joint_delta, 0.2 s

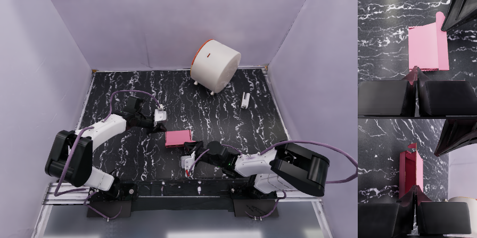R joints 59 80 12 47 -6 -62, 190 -14 80, 38 86 -35, 57 7 82, 1. L joints -20 87 48 -18 53 52, 263 85 100, 5 -86 -50, -100 -3 -4, 0. Camera -127 16 856, 51 0 -86, -1 -100 0

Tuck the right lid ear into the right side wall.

R503519494552531492499 L483510481531524467500
